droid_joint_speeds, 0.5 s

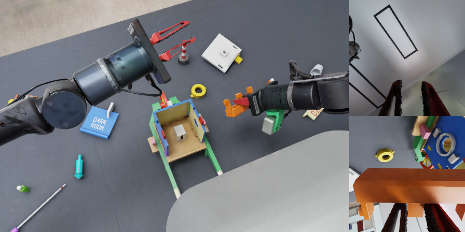R joints 31 114 -29 -47 -64 -93, 378 -202 219, 54 40 -74, -22 92 33, 15. L joints -42 145 -63 -36 -4 -109, 437 -61 455, 17 -98 5, 81 17 56, 20. Camera 169 79 783, 37 -16 -91, -40 -92 0

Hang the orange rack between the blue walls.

[0.03, 0.40, -0.53, -0.62, 0.51, -0.87, 1.00, -0.36, 0.14, -0.39, 0.33, 0.80, 0.66, 0.78]
